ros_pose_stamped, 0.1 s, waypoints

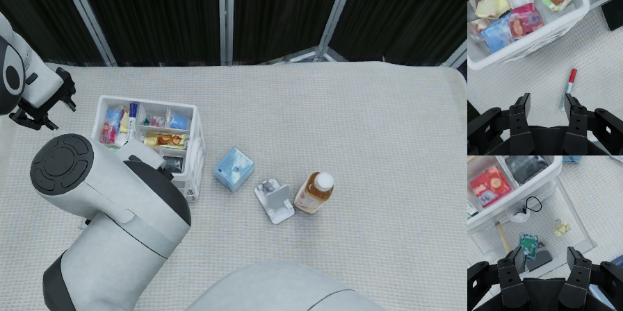R 298 173 227, 5 0 -100, -54 -84 -3, 57. L 495 377 233, 1 -1 -100, -85 52 -1, 45. Camera 173 -5 884, 36 1 -93, 6 -100 1
right_pose: {position: {x: 0.2978, y: 0.1734, z: 0.2274}, orientation: {x: -0.959, y: 0.282, z: -0.024, w: 0.007}}
right_gripper: {position: 0.0568}
left_pose: {position: {x: 0.4951, y: 0.3766, z: 0.2325}, orientation: {x: -0.490, y: 0.872, z: -0.005, w: 0.003}}
left_gripper: {position: 0.0448}

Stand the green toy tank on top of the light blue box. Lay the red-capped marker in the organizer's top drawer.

right_pose: {position: {x: 0.3226, y: 0.1948, z: 0.2214}, orientation: {x: -0.944, y: 0.330, z: -0.004, w: 0.001}}
right_gripper: {position: 0.0575}
left_pose: {position: {x: 0.4705, y: 0.4553, z: 0.1225}, orientation: {x: -0.386, y: 0.923, z: -0.001, w: 0.001}}
left_gripper: {position: 0.0447}
